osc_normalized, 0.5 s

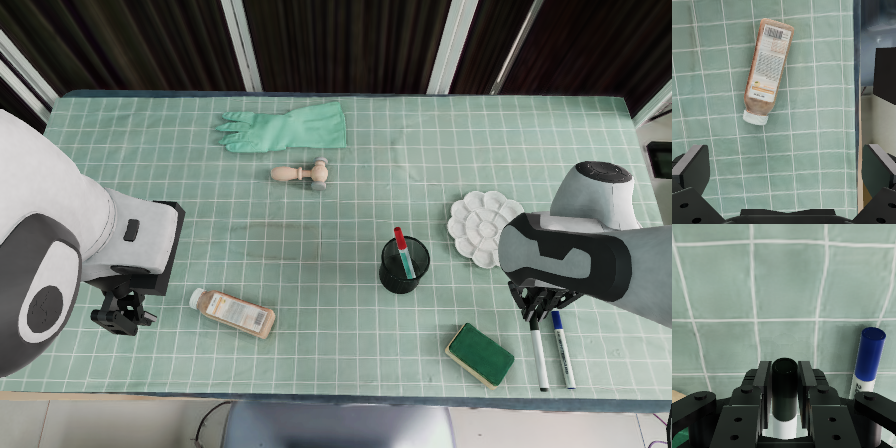R 407 -348 45, -37 -4 -93, 7 -100 2, 15. L 336 247 322, 1 -3 -100, -100 1 -1, 85. Camera 191 -7 873, 41 5 -91, 8 -100 -2

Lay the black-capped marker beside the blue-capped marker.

[0.000, -0.021, -0.089, 0.029, 0.000, 0.035, 1.00, 0.000, 0.000, 0.000, 0.000, 0.000, 0.000, -1.00]
